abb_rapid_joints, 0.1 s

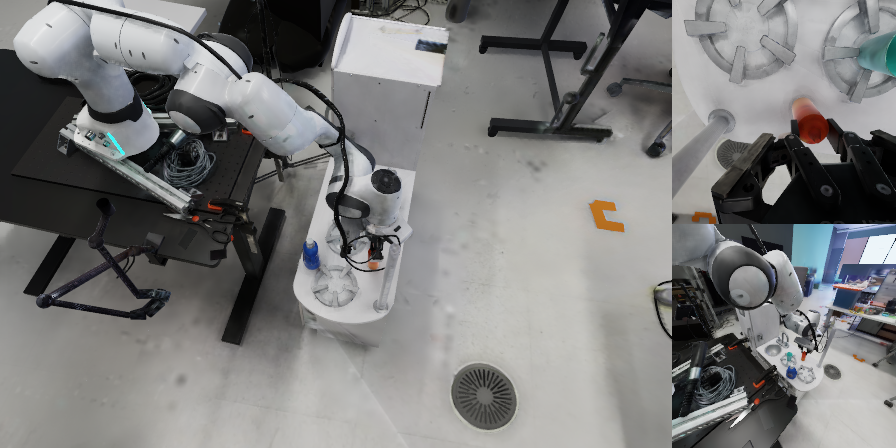R joints -10 82 8 -62 -14 143 -12, 702 -43 88, 0 1 -100, -25 97 1, 35. Camera 760 -675 1266, -14 50 -85, 96 27 0
MoveAbsJ [-9.8,81.8,8.2,-62.1,-13.9,143.1,-11.9], vmax, fine, tool0;
g_MoveTo 35.2;

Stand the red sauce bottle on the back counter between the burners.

MoveAbsJ [-9.3,82.5,7.8,-60.8,-14.0,142.5,-11.7], vmax, fine, tool0;
g_MoveTo 0.0;
